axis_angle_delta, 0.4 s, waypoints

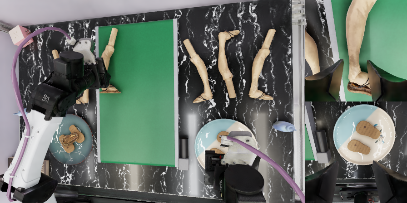R 282 -285 182, 41 0 -91, 0 -100 0, 62. L 543 118 79, 49 -4 -87, -6 -100 1, 44. Camera 453 -198 705, -1 20 -98, -1 -98 -20

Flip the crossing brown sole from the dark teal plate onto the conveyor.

right position: 0.0 0.0 0.0; rotation: -0.46 -0.03 0.89 0.1; gripper: 6.2
left position: -5.2 2.0 6.8; rotation: 0.37 0.30 -0.88 13.4; gripper: 6.6
